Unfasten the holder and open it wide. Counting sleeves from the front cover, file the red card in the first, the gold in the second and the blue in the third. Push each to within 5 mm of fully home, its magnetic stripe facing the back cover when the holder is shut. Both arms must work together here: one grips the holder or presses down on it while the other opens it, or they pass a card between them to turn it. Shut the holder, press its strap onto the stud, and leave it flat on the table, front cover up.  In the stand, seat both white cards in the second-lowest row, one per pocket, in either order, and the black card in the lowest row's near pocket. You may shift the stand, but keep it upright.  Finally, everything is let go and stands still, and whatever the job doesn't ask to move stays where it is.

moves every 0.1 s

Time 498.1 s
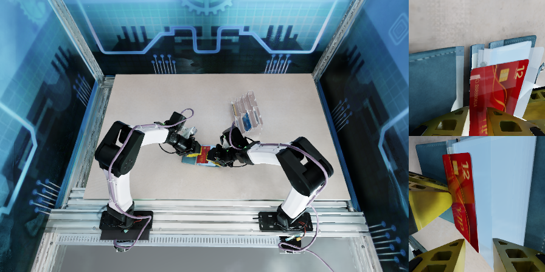C561 R501734351433573513572568487022 L492739360566575489574434494015

R501502498 L516494503
R501502498 L515494503503501499500
R501502498 L515494503503502499500
R501502498 L514494503503502499500
R501502498 L514494503503502498500
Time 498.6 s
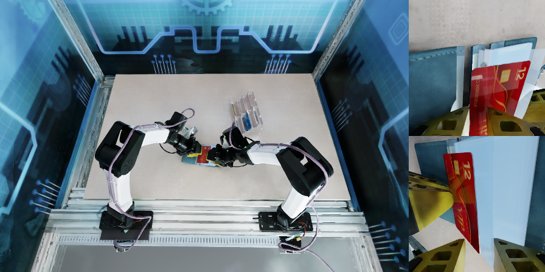C561 R501734351433573513572568487022 L492739360565575489575434494015

R501502498 L513494503503502498500
R501502498 L513494502503502498500
R501502498 L513494502503502498500
R501502498 L513494503503502498500
R501502498 L513494502503502498500
R501502498 L513494502503502498500
R501502498 L513494503503502498500
R501502498 L509494503503502498500
R501502498 L506495503503502498500
R501502498 L504495503503502498500
R501502498 L501495503503502498500
R501502498 L499496504503502498500
R501502498 L496496504503502498500
R501502498 L495496504503502498500
R501502498 L497495503502502498500
R501502498 L498494502502502498500
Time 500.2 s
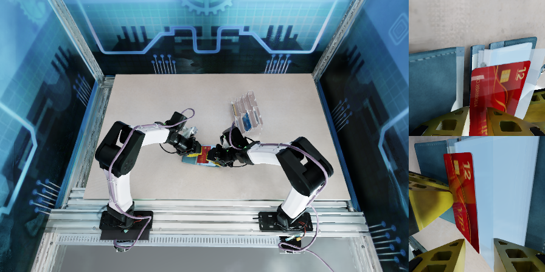C561 R501734351433573513572568487022 L492739360565575489575434493015

R501502498 L498494502502502498500
R501502498 L498494502502502498500
R501502498 L498494502502502498500
R501502498 L498494502501502498500
R501502498 L498494502
R501502498 L498494502
R501502498 L499495502
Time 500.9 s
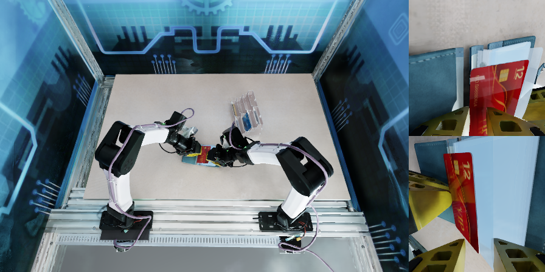C561 R501734351433573513572568487022 L492738360565575489574434491015

R501502498 L499495501
R501502498 L500495501
R501502498 L501496502
R501502498 L501496503
R501502498 L501496503
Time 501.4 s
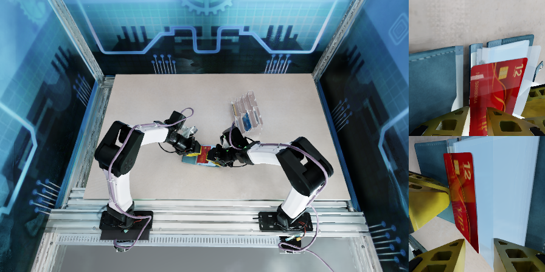C561 R501734351433573513572568487022 L491738360566574488574433492015

R501502498 L501498502
R501502498 L501498501
R501502498
R501502498
R501502498
R501502498
R501502498
R501502498 L499499500
R501501498 L497500500
R501502498 L498502500
R501501499 L499503499
L499503499
L499503499
L501503499
L502503499
L503502498
L504502498
L504502499
L503502500
L503502500
L503502500
L503502500
L503502499
L502503499
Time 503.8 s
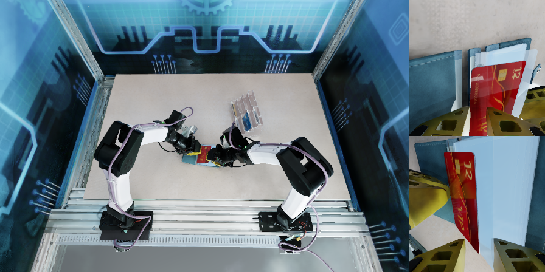C561 R501734351433573513572568487022 L492737361566574489574433492015

L502503498
L501503498
L500504497
L499504497
L499504497
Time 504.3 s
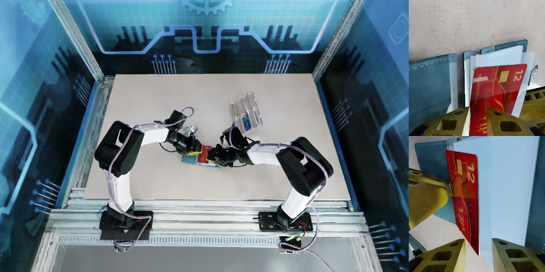C561 R501734351433573513572568487022 L492737361567574490573433491015

L498504497
L498504497
L498504497
L498503497
L498503498
L498502500
L498501500
